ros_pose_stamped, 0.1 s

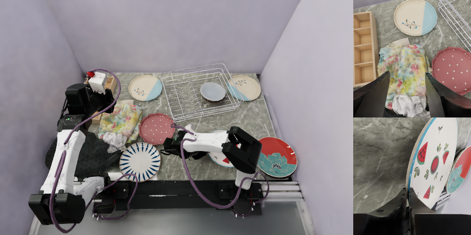R 175 -157 77, 49 -53 -69, 22 -68 69, 7. L 326 281 280, 87 -23 -43, -26 -97 0, 54. Camera -174 3 955, 52 -2 -85, -1 -100 2
right_pose: {position: {x: 0.1751, y: -0.1573, z: 0.0767}, orientation: {x: 0.896, y: 0.201, z: 0.199, w: 0.342}}
right_gripper: {position: 0.0067}
left_pose: {position: {x: 0.3263, y: 0.2806, z: 0.2800}, orientation: {x: 0.839, y: -0.111, z: 0.528, w: 0.069}}
left_gripper: {position: 0.0540}

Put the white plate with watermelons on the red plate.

right_pose: {position: {x: 0.1889, y: -0.2088, z: 0.1229}, orientation: {x: 0.871, y: 0.233, z: 0.163, w: 0.400}}
right_gripper: {position: 0.0000}
left_pose: {position: {x: 0.3266, y: 0.2807, z: 0.2799}, orientation: {x: 0.839, y: -0.111, z: 0.528, w: 0.070}}
